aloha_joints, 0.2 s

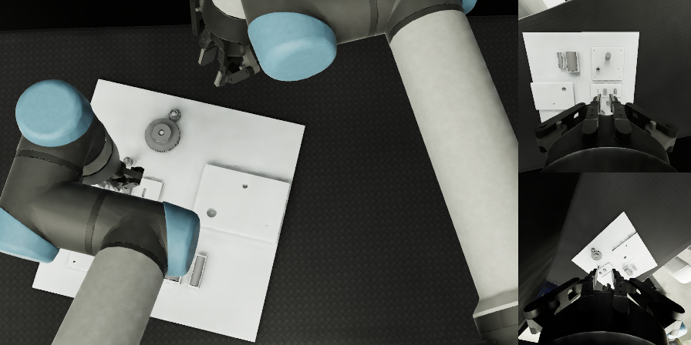R joints -169 -64 69 -89 -74 68, 599 77 282, -16 25 -96, -84 -54 0, 30. L joints -196 -85 117 -120 -90 -180, 478 251 145, -3 1 -100, 28 96 0, 18. Camera 246 34 1099, 24 -1 -97, -5 -100 0
[-3.425, -1.483, 2.049, -2.099, -1.574, -3.138, 0.21, -2.945, -1.111, 1.201, -1.549, -1.291, 1.181, 0.35]

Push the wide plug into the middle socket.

[-3.425, -1.492, 2.043, -2.091, -1.574, -3.138, 0.21, -2.945, -1.111, 1.201, -1.549, -1.291, 1.181, 0.36]
